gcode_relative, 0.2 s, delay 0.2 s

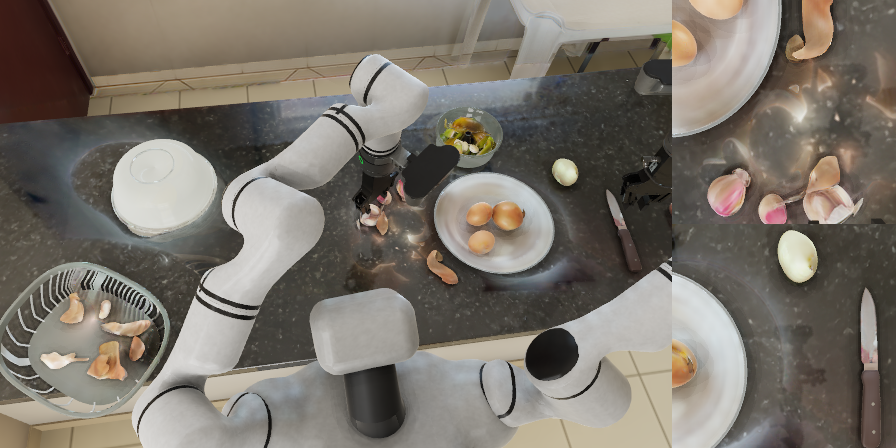R 273 -478 163, 0 -1 -100, -12 -99 1, 20. L 376 -68 101, 18 -5 -98, -60 79 -15, 38. Camera -137 69 883, 52 -7 -85, -13 -99 0

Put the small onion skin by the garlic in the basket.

T1 G91 G1 X0.0 Y0.0 Z0.0 A0.0 B0.0 C0.0 S20.1
T2 G91 G1 X-8.7 Y-11.8 Z-18.0 A0.7 B1.0 C-0.3 S39.0
